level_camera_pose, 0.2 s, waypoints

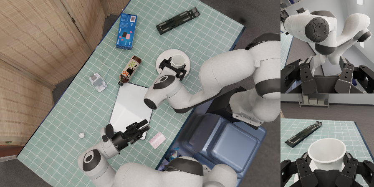R 192 1207 373, 46 50 74, 85 -3 -52, 65. L 20 1059 43, 85 -11 52, 14 -90 -42, 55. Camera 1371, 0 99 17, 100 0 0
R548802343546550574585497448065 L505765261585489552514410458055

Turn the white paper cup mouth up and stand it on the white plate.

R547812349549537579585500447065 L501765257588505547527414457054
